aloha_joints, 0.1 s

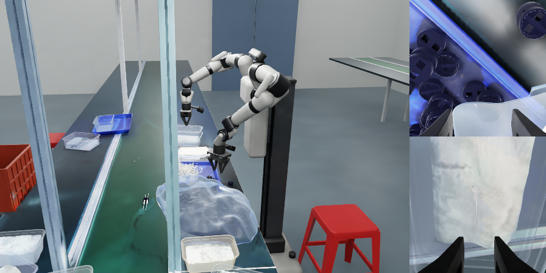R joints -68 74 -78 -94 -56 -56 -32, 338 -349 137, 1 0 -100, 17 99 0, 19. L joints -68 90 -102 -131 -39 -1 -48, 221 244 90, 4 0 -100, -70 71 -3, 39. Camera 449 1797 833, -10 -93 -34, -99 10 0
[-1.190, 1.568, -1.785, -2.290, -0.679, -0.014, -0.839, 0.44, -1.195, 1.297, -1.359, -1.639, -0.975, -0.984, -0.564, 0.22]

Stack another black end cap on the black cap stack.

[-1.178, 1.499, -1.711, -2.222, -0.601, -0.046, -0.883, 0.44, -1.197, 1.295, -1.361, -1.632, -0.957, -0.994, -0.583, 0.22]
